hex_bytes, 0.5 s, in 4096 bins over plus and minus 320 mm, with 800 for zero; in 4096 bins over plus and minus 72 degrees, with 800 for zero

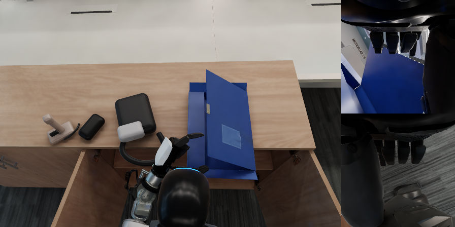R 199 1266 -67, -49 73 47, -76 -63 18, 111, tips 1 -67 197, 0 -194 205, 12 -114 113, 30 -118 109, 54 -128 112. L 50 712 243, 99 -7 8, -10 -60 80, 94, tips -10 65 200, -15 167 205, -9 106 114, 9 110 112, 30 124 107. Camera 1751, -5 88 47, 100 6 0

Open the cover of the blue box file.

8008008008008008000008008008008008008008008008008008008008008008007DF8028F38F579F7FF000800800800800800800800800800800800800800800800
